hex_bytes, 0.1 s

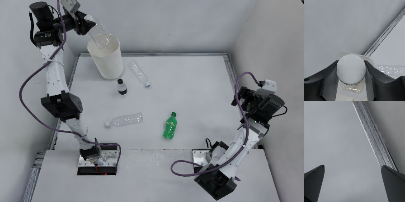R 447 693 392, 26 39 88, 95 5 -30, 88. L -277 482 679, 71 8 70, 66 29 -70, 38. Camera 956, 0 88 48, 100 0 0

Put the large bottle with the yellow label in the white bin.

80080080080080080000074C80D8377ED7CB7BFFFF
